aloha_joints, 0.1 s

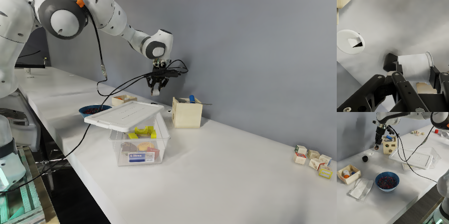R joints -40 34 45 -86 -5 121 -67, 723 11 165, 13 34 -93, -92 39 2, 39. Camera 60 -749 367, 68 66 -32, 71 -71 6
[-0.690, 0.601, 0.777, -1.505, -0.079, 2.104, -1.164, 0.45]

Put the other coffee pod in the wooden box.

[-0.628, 0.593, 0.776, -1.516, -0.131, 2.123, -1.152, 0.00]
